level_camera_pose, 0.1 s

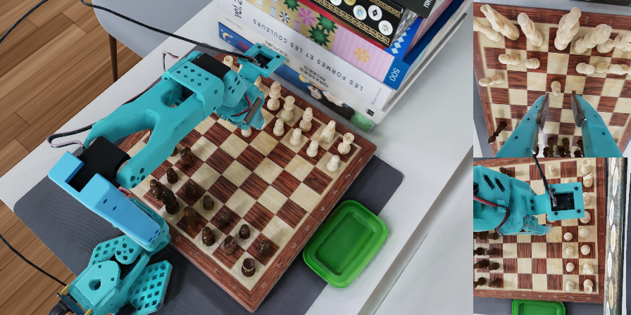R 13 475 297, 20 94 28, 83 -1 -56, 21. Camera 548, -1 89 45, 100 1 0
R503619324520594528583499444021

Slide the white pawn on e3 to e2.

R504622324520594528583499444021
